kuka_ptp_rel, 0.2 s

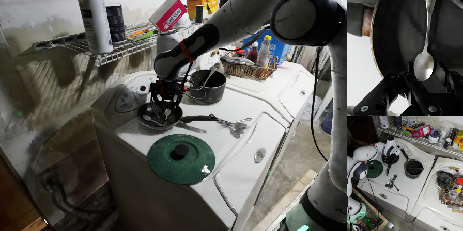R joints 4 25 3 -105 -4 131 52, 643 84 23, 0 -1 -100, 65 76 0, 41. Camera 13 533 548, 64 -50 -58, -60 -80 2

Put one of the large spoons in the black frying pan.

PTP_REL {A1 0.10, A2 0.04, A3 -0.07, A4 0.10, A5 0.00, A6 -0.06, A7 0.01}
GRIP(39.7)
